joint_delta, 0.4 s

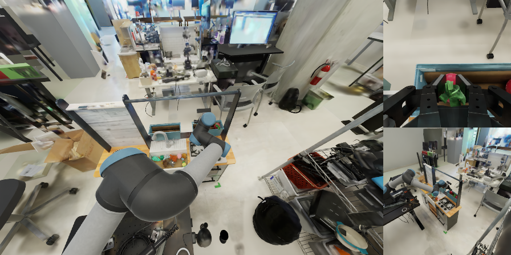R joints -222 -29 58 -151 -65 -34, 843 -428 233, 63 1 -77, 0 -100 -1, 19. Camera 247 -302 904, 63 -5 -78, -8 -100 0

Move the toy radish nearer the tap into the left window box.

R557403622448468553481
